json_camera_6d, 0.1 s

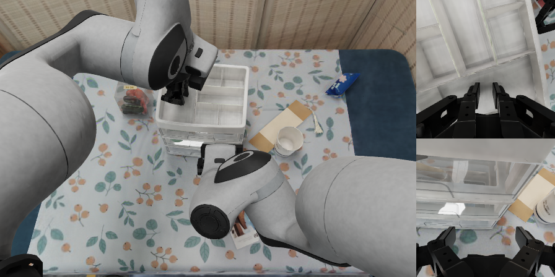R 56 52 815, 16 -27 95, 99 1 -16, 85. L -65 -107 751, 3 39 92, -38 86 -35, 20. Camera 858, -1 -39 -92
{"right": {"position": [0.056, 0.052, 0.815], "rotation": [-0.030, -0.964, -0.264, 0.986, 0.014, -0.165], "gripper": 0.085}, "left": {"position": [-0.065, -0.107, 0.751], "rotation": [0.925, 0.337, -0.175, -0.378, 0.856, -0.353], "gripper": 0.020}}

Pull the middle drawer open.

{"right": {"position": [0.051, 0.042, 0.830], "rotation": [-0.042, -0.967, -0.250, 0.987, 0.000, -0.162], "gripper": 0.085}, "left": {"position": [-0.067, -0.096, 0.779], "rotation": [0.920, 0.356, -0.166, -0.393, 0.850, -0.350], "gripper": 0.020}}
